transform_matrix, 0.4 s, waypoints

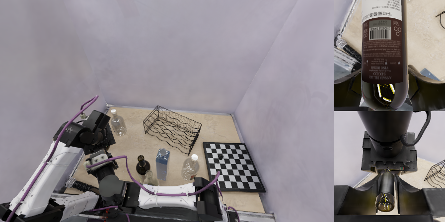R 142 250 344, 81 57 9, 57 -82 0, 29. L 205 291 290, 46 29 -84, 54 -84 1, 74. Camera -94 -27 873, 70 3 -72, 8 -100 3
right matrix: -0.079 0.575 0.814 0.142 -0.051 -0.818 0.572 0.250 0.996 0.004 0.094 0.344; gripper: 0.029
left matrix: 0.701 0.542 0.464 0.205 0.458 -0.840 0.291 0.291 0.547 0.009 -0.837 0.290; gripper: 0.074

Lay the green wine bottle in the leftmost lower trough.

right matrix: -0.072 0.573 0.816 0.141 -0.019 -0.819 0.573 0.252 0.997 0.026 0.070 0.334; gripper: 0.025
left matrix: 0.643 0.574 0.508 0.219 0.452 -0.819 0.354 0.300 0.619 0.002 -0.786 0.299; gripper: 0.033
